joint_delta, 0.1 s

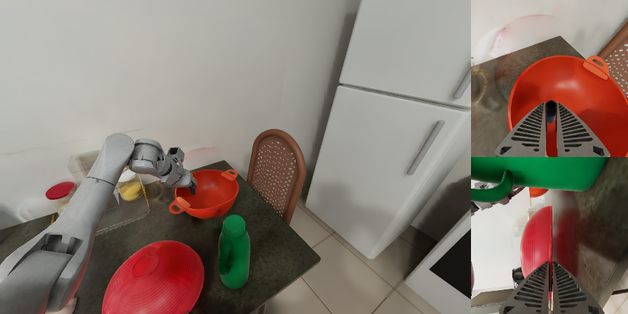R joints -104 -1 -14 -115 59 -32 22, 234 147 69, 61 77 -19, -12 -15 -98, 3. L joints 20 26 9 -92 -81 79 45, 671 210 136, 56 -17 -81, -10 -99 14, 18. Base. Camera 48 24 679, 85 0 -53, 0 -100 0

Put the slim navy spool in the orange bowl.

R500500500500500500500497 L424458558624494500541494 B500500500
